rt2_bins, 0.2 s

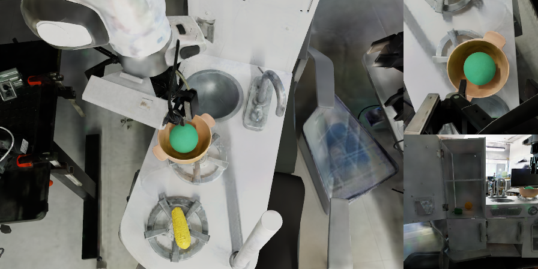R 698 -177 443, 8 -4 -100, -87 49 -9, 70. Camera 739 -531 1038, 4 46 -89, 100 -7 0

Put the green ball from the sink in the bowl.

0 115 128 137 128 127 128 44
